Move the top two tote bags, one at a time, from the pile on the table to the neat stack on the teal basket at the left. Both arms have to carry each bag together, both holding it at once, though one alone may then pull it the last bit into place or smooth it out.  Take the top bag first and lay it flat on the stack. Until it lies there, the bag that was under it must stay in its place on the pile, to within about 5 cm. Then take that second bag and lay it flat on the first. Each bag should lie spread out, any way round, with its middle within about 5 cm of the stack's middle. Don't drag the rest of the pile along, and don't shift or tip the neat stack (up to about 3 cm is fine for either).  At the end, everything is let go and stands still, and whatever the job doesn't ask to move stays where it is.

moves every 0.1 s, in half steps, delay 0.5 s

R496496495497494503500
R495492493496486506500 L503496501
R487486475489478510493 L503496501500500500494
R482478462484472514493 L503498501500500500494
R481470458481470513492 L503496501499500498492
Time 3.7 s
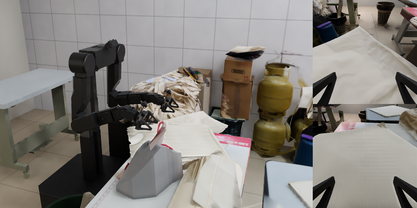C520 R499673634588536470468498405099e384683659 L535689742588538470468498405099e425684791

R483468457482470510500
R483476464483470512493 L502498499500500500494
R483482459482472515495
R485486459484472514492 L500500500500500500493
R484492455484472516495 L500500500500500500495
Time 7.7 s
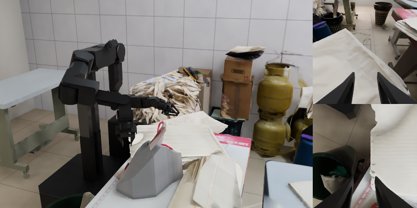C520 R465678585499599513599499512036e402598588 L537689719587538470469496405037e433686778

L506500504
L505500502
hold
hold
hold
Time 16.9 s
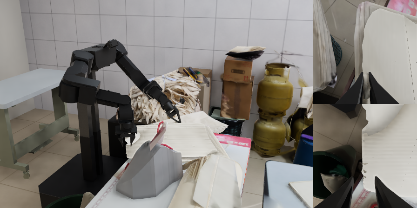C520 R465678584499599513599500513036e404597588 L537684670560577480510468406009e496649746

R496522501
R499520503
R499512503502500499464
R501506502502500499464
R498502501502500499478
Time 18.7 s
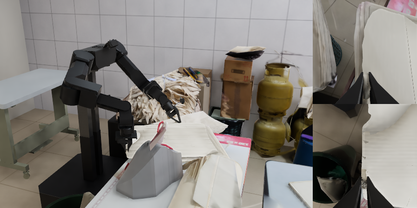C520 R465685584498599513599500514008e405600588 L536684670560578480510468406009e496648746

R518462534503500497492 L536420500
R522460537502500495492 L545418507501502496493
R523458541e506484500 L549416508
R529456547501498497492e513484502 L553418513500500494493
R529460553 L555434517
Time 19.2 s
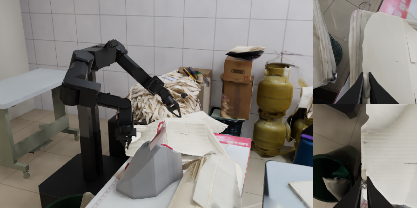C520 R464681586497599512600502506008e404599588 L537671667556580478506470405009e502638744

R545468573503496497492 L561446523501500497493
R552480588506496494492 L564464537504500499493
R545486567 L566470549506498498493
R544484552 L559480560508498499493
R543486550496504499492e555450510 L558482562510498499493
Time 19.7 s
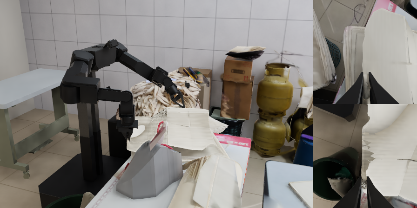C520 R467672591498599511600502501008e404598588 L542656666556579475501469405009e508625744

R543488557e560448515 L560480568510498499493
R540488554494498500492 L559480570508498499493
R539490563 L558482575510496499493
R537490563497498499492 L558482579510496499493
R536490566 L555480576510498499493
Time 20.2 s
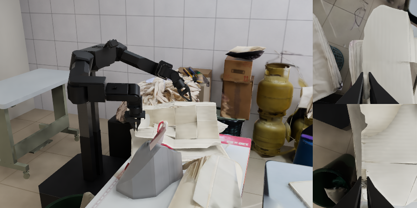C520 R476668611500599515600500501008e412597589 L553650672556580476498473404009e514614751

R537488563497498499492 L556480580510496499493
R535490564 L555482583510496499493
R535490564 L552484581510496499493
R532492565 L552482586509496497493
R532492565499498498492 L552482586509496497493
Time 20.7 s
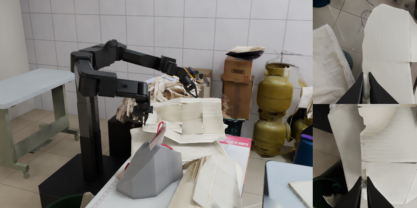C520 R485667625500599514600501499008e425590593 L563648686555581482496481402009e517605761

R530492566 L548482589509494497493
R530492566 L548482587509494497493
R529492570 L546480588508496497493
R527494571 L545480590508494497493
R526496574497498499492 L543482593509492497493
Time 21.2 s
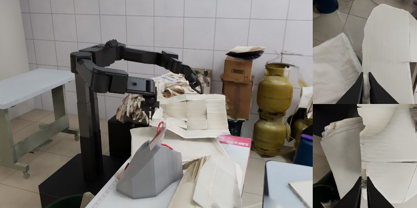C520 R494665642500599515600500497008e438588599 L573648703555583489494491401009e518598772

R524498574 L540484588509494495493
R522500573 L539484586507494495493
R520500574 L536486589508494497493
R520504574 L536488589508494497493
R520510574e543520544 L536488591507494495493
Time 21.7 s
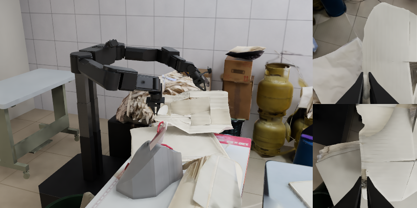C520 R501665656501599514600500496008e448588605 L579647718555583495493498400009e518594782

R520512574e543524544 L537492593507494495493
R521516577 L535494594509494495493
R522514573 L536496595509492497493
R524512574501500497492 L534498596508492497493
R520518574 L532498597507492495493
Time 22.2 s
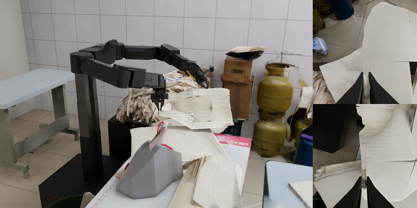C520 R506665673502599513600499497008e459588615 L585648733557582500493506400009e516591790

R519522572 L530502597509492495493
R516528571499498498492 L526514597509492497493
R515530567 L525518595509494497493
R505542557499498496492e522546543 L517530590509492495493
R500552549e515552537 L505550587511490496493
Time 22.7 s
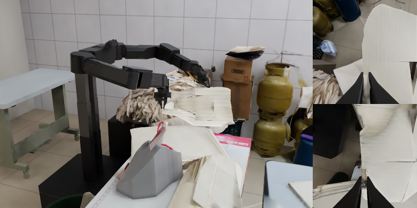C520 R511670691502599513600499497008e469594627 L591651751559581507492514401009e514591799

R487562543502498499492 L493564570510492499493
R492564532499498496492 L490562563507490495493
R488566521497498497492 L490558561504490494493
R483572517 L486562556503492497493
R479574512497498499492 L487558547499494496493
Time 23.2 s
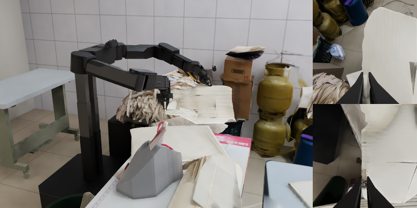C520 R514678705504599512600496498008e475601638 L595657766562577513493522403009e512594805

R484576508 L491554541497494497493
R482576504497498499492 L491554541493494498493
R485576505e491556518 L493556541493494498493
R485570505e490554519 L493562547493494498493
R487568507498502501492 L495564553491492499493
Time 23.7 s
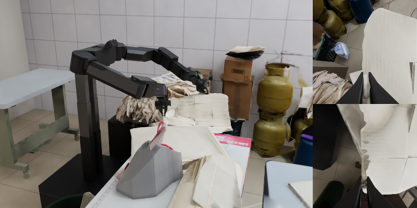C520 R512694711509599512600492499008e476613643 L592674773565574518496526404009e511603808

R498546505 L496566554490492501493
R499532504 L499562558490492501493
R501522502 L504556566487492500493
R501518496 L508550565485494501493
R503512497 L507528563492492501493
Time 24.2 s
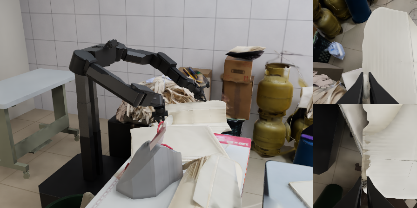C520 R508710711509599511600491499008e474624646 L589687775567574512496520402009e509612810

R503510497 L509522562494490500493
R503510497 L509522550491492499493
R503510497 L507526550494492500493
R501508497 L505526543496494501493
R501506497 L508516535496494499493
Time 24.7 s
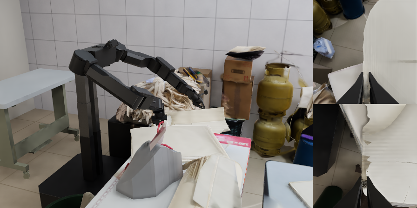C520 R507716712509599511600491499008e473628648 L588703781565576502494508400009e505620812

R501506497 L506514530496494499493
R501506497 L505514521497494499493
R501506497 L506510517
R501506496 L505512515496496501493
R501506497 L506512517496496501493
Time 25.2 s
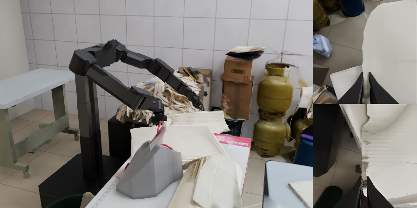C520 R507718712509599511600491499008e473629648 L589708786565576498495501400008e504623813

R501504497 L505514520
L504506518
L503500516
L505498515
L505498515
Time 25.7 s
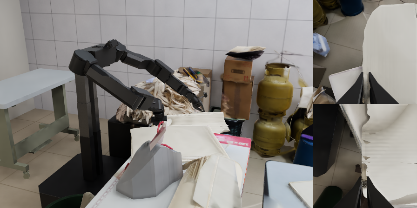C520 R507718712509599510600491499008e473629649 L589711787565576495495498400008e504625812

L505498515
L505498515
L503498514
L504498511
L503498509
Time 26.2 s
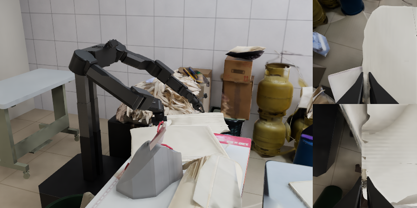C520 R507718712509599510600491499008e473629649 L589713788565576496495498400008e504626811

L503498509
L501498508
L503498508
L502498506
L502498506
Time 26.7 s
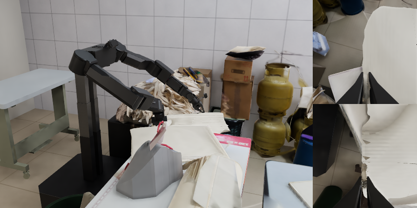C520 R507718712510599510600490499008e473629649 L590713788565576495496498400008e504626811

L501498504
hold
R499500498500500500514 L501498502499500498514
R499500498500500500513 L501498502499500498514
R498500501500500500511 L500500500498500501512
L497502491
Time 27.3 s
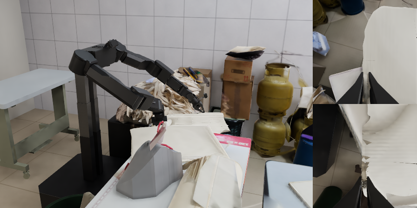C520 R507718712510599511600490499008e473629649 L590713788565576496496498400008e504626811

L497500492
L499500492
L497500492
R498486501 L498490494
R500470500 L499478496
R500442506 L501454497
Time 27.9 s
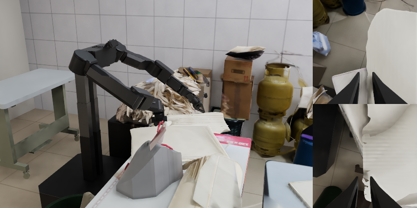C520 R507718712510599511600490499020e473629649 L590713789565576497498498400020e503626811

R505420502 L502438506
R512410498505498496500 L504420492
R509412495 L502416476
R500424489504498499507 L492426448497504497507
R500430487503498497507e491474463 L486432437497504497507
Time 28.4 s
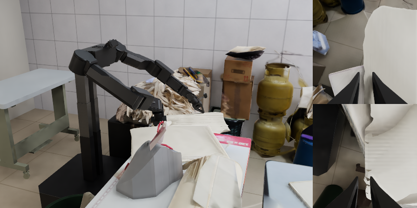C520 R506717712508599509600492500020e473628648 L588712788564577496497498400020e503625812

R500440483501498497507e490480465 L484438429497504497507
R497444484 L482440432
R500448481502498499505 L480444431496504499505
R501446478 L480446426496504499500
R500452475502498499505 L482450424497504497505
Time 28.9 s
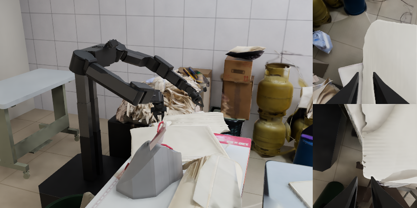C520 R506698710509599509600491500025e473619641 L586698784563577498499498400026e502618818

R496454472 L480454418495504498500
R496456465 L475460405494506500500
R495456462504498499500 L473462395494508500500
R492458454 L473462399495506498500
R491460446 L472464404496504499500
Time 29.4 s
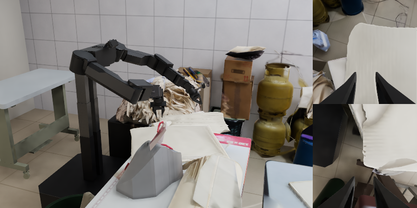C520 R505690706508599510600492501032e471615635 L581688773563578499501498400032e503615818

R488460441502498499500 L472466404494506500500
R486462435 L474464403493506498500
R487464433502498499500 L474468409494504500500
R484466431 L475470411494504500500
R486468431e450484450 L476470413496504499500
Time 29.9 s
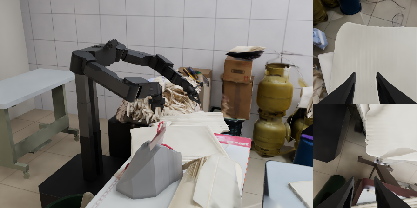C520 R503682696506599510600493502034e467609626 L575682758562578500503497400034e506615812

R486468431502498499500e448486450 L474472416496504499500
R485472433 L474474416496504499500
R484478431 L475474418496504499500
R485476429502500499500 L476476419496504499500
R489474426 L476476421494504500500
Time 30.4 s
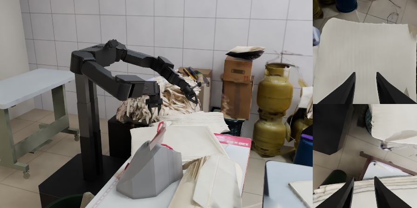C520 R498677680505599511600495504034e458603614 L569677741561579499504495400034e510616803

R492478424 L476480421496504499500
R490482423499500498500 L477482423
R490484423 L477484423496502499500
R495486419 L481486428
R494488417e446504473 L482490432
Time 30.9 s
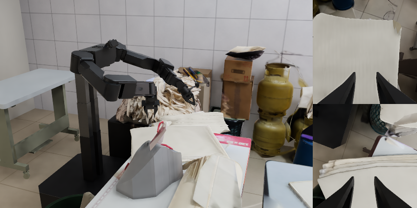C520 R492673663502599512600497506034e446600604 L563674726560580498505494400034e513618791

R492490418502504499500e449506476 L478498431498500501500
R488498424 L477498430
R487502422 L480498433497498499500
R487500422 L481500435
R487500420500504500500 L479504435
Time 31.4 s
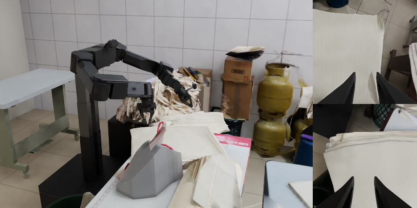C520 R488671646501599512600498509034e435598597 L557672711559580496504492400034e514621778

R485502422 L474512439499500503500
R486504424 L475514441
R484504425504504499500e462510490 L477512442499498503500
R483504428504504501500e467500490 L476512443
R479502429 L474516444
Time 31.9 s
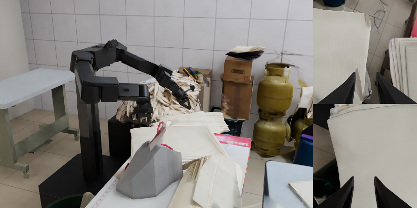C520 R484671628501599512599498510034e424600592 L552671696560580495505490401034e513623764

R488502430 L476516445501498502500
R479510435 L474520445
R474512433e492444496 L476520449499498503500
R485500450e499454498 L486514467
R486500454 L489514474e491496475
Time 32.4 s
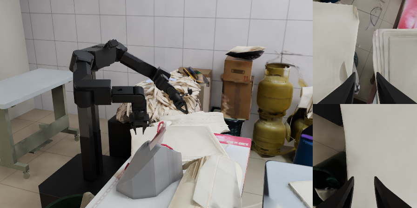C520 R479674609499599512599499511034e416603590 L547673682559580494505489401034e510625751

R492504458 L492512477e492494477
R487506458499502503500 L495500474
R492500460 L488504472
R495498468 L489502476
R497498473 L493502481
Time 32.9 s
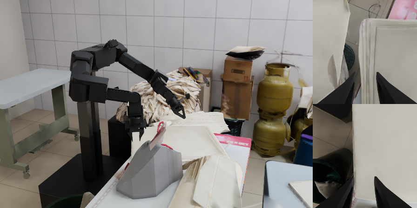C520 R476677596500599514599499511034e414595589 L542678672557582495507488401034e506627740

R495496474 L496500482
R495496474e500482500 L494500483
R495496474e500482500 L493502481
R495496474 L493502481
R497496480 L493502487
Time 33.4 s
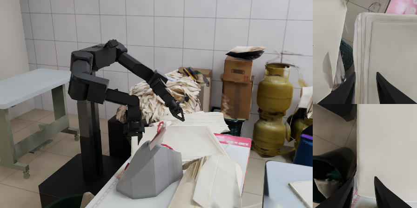C520 R474680590498599514599500512034e414594589 L541679668558582495507489401034e505627737

R499494485 L494500489
R501492491 L495500493
R500492489 L495500493
R501492491 L495500493
R501492491 L495500493
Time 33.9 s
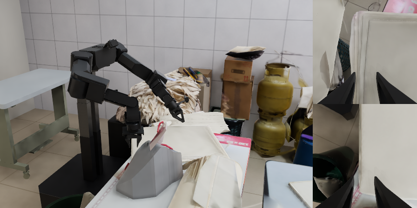C520 R473681587498599514599500512034e415592590 L541679666558582495507489401034e504627735

R502494493 L495502493
R501496496 L496502495
hold
hold
hold
hold
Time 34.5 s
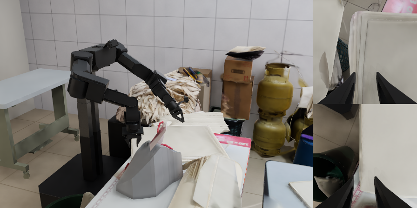C520 R473680586498599514599500511034e414592590 L540679666558581495507489401034e503627734

R498504501 L498506501498498501491
R498510501 L498512501498498501491
R494516502 L494518500499500503495
R493518505 L496514501
R489524506 L496512501
R490522508 L496514501
R493518505 L496514501
R496518506 L501512502
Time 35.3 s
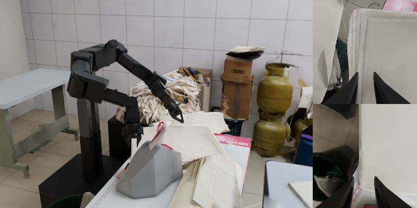C520 R473680585499599513599499511034e414592589 L540681665558581495508488401025e503629734

R498520505 L502512499
R496522508 L500516500
R498522507 L498518501
R501522508 L500516500e501496497
R503522508 L500518500e501494497
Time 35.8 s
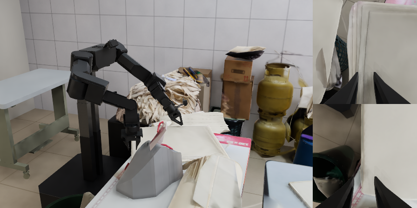C520 R472683585499599512599500511034e414593589 L539684666558581494507488401025e502631734

R500500500500500500500 L500500500500500500500
R500500500 L500500500
R505502507
R505504509
R505500507 L498496501
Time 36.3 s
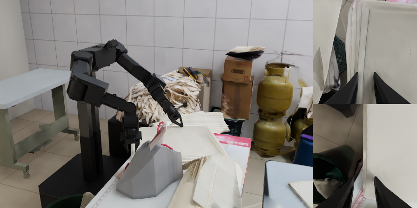C520 R471687584499599512599500510034e414595589 L539687665559581494508488401025e501632734

R505498509 L500492500
R505500509502498499466 L500492500499500503476
R505500509502498499466 L499492498499500503476
R505502509502498499479 L500496500499500503488
R503502508500498500492 L500496500500500500493
R503502508500498500492 L500496500500500500493
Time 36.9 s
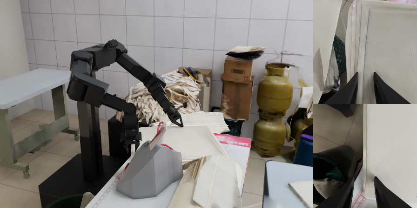C520 R471687584499599512600499510034e414595589 L539687665559580495508488401025e501631734

R503502508503498501492 L500496500500500500493
R502502506
hold
hold
hold
R498498505 L504486499501502502493
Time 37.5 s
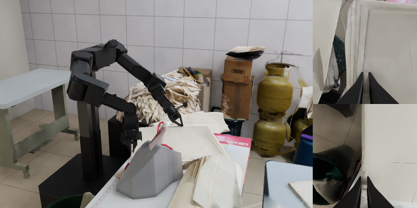C520 R471687584500599513599499510008e414595589 L539686665559580494508488401008e501631734

R497494510500502500492 L505472496501504502493
R499488515500504500492 L512452492500506500493
R507480525504504499492 L521434488499508498493
R513472530503504497492 L527418486497510497493
R518468532 L532416489496508495493
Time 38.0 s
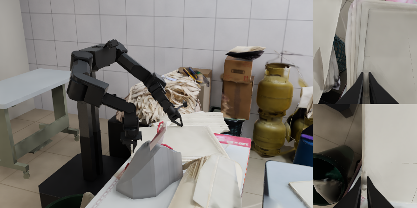C520 R471687584500599513600499510008e414595589 L539686665558581495508488401008e502629734

R522464537505500496492 L535420496498506494493
R522460537 L538420499500506494493
R529452539502500495492 L540420501500506494493
R529450541 L543420502498504494493
R538456552502500493492e517482505 L546434511499502496493
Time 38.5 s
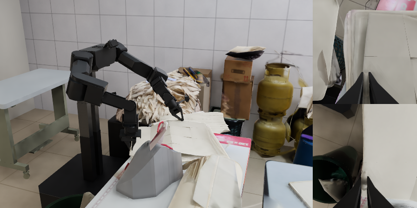C520 R470683587498599511600502504008e413594589 L541673662554583492503488401008e506618733

R542462564501502496492e528480507 L553446519501502496493
R544472565 L558464537503500497493
R542484572499498498492 L557472548505500496493
R540486571 L559478560505500496493
R537486568499500498492 L557478565505500496493
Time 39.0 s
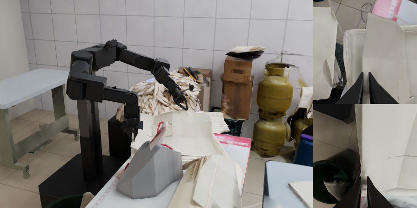C520 R473675594498599514600502500008e412593589 L546657660554583488498487401008e509603733

R535488575e549468519 L551480567505502496493
R534492573e552468520 L547480566507502495493e517482555
R532490572498496501492 L544482569507502495493e516484556
R530492572 L542486570506502498493
R529494570499498498492 L544484576508502497493
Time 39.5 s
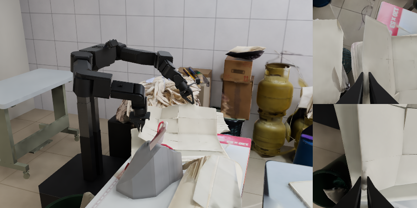C520 R482669612500599514600500495008e420590591 L557651670554584490495491401008e512593740

R530492574 L546482577507502495493
R528492573500498500492 L544484576507502495493
R527494571 L543486578507502495493
R529496570498498501492 L543484580507502495493
R527496571 L541484581507500495493
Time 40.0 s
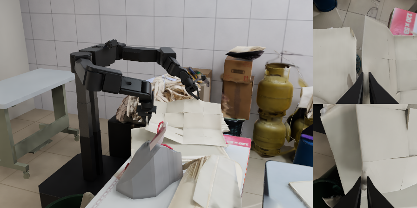C520 R489667627501599514600500494008e430585595 L565649683554584493493496400008e515589750

R529494570497498499492e544504529 L542486583509500495493
R527494571e542508528 L539488580509502495493
R527496577503500497492 L538488582507500495493
R524502581 L536488583507500495493
R520504582 L533490582507500495493
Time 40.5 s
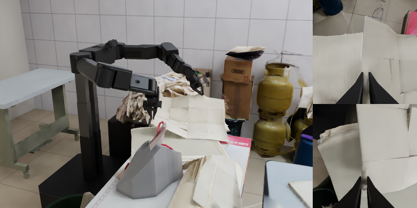C520 R496666644500599514600500494008e441583602 L573648699554584496491501400008e517584762

R522504579 L531492580507500495493
R520506580 L529494581507500495493
R519508578 L527496584509500495493
R518512581502500499492 L527498584509500495493
R519514578 L527498584507498495493e494504555
